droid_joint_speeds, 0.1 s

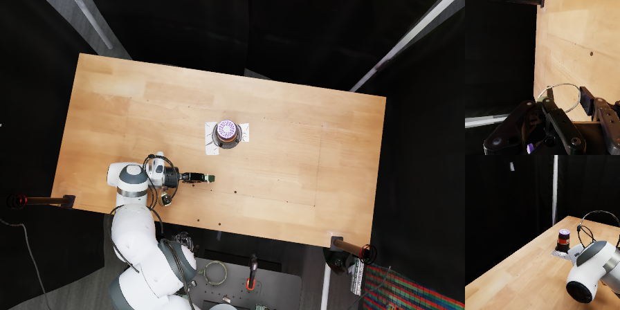R joints 47 45 -6 -104 -52 90 61, 486 137 98, 15 -95 -26, -6 26 -96, 41. Camera 423 47 1582, 11 2 -99, 18 -98 0

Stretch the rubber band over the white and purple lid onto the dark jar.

[0.00, 0.06, 0.00, 0.03, 0.00, 0.02, 0.02, 0.55]
